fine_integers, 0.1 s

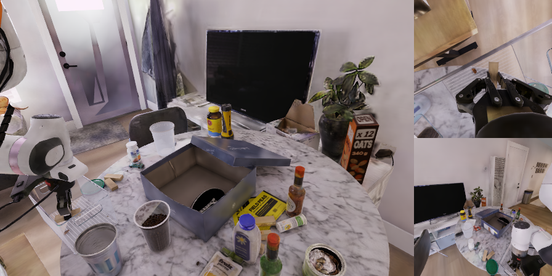R 258 316 30, -15 7 -99, 43 90 0, 25. Camera 160 -420 578, 66 59 -47, 64 -77 -7
25839,31586,2977,-6528,-29012,-526,2497

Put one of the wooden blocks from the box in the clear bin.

25985,32263,2046,-6936,-28922,-561,0
